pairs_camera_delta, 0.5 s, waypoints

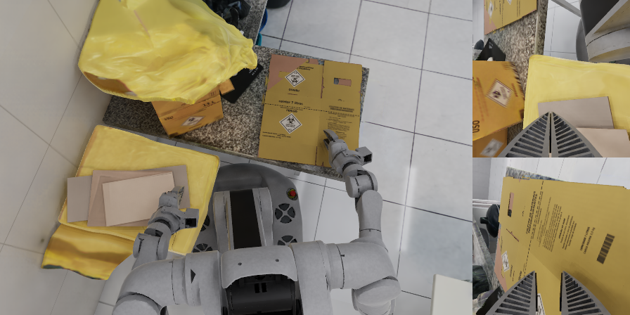R 347 -81 1501, -13 -49 86, 13 85 51, 33. L -190 106 1353, 10 -40 91, -7 91 41, 0. Camera 1442, -2 -34 -94

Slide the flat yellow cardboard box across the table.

R: position x=+1 y=+3 z=+3 rotation rx=-0.2 ry=+0.1 rz=-0.1 grip=-33 | L: position x=+0 y=+0 z=+0
